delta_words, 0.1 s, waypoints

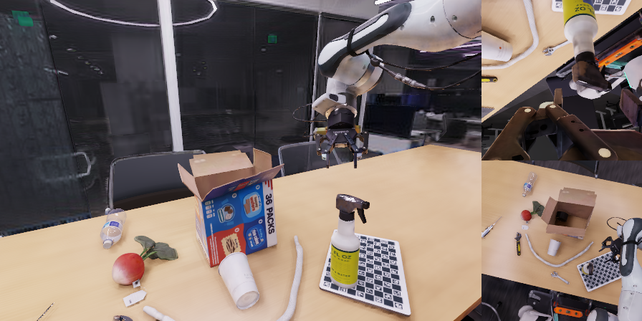R 270 206 605, -19 72 -66, 92 -12 -38, 66. Camera 512, 0 30 95, 100 2 0

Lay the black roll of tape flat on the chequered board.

R left 30 up 40 away 16 tipaway 8 cw 7 tipright 4 open 1
